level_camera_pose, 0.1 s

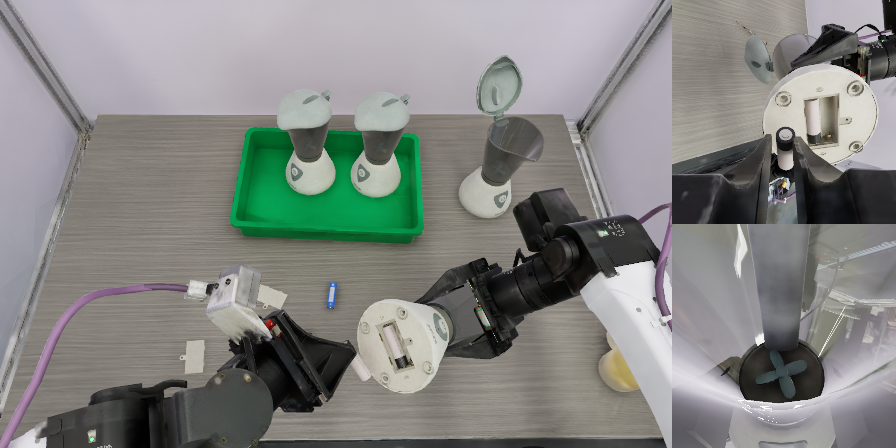R 129 601 195, -70 71 -10, 39 26 -88, 62. L 5 535 147, 58 38 72, 64 -76 -11, 13. Camera 850, 0 86 50, 100 -1 0
R532650299430571490539526412062 L501634287558538572564424489013

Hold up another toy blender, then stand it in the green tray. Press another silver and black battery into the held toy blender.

R532650299430571490539526412022 L505627289559527576555418487000
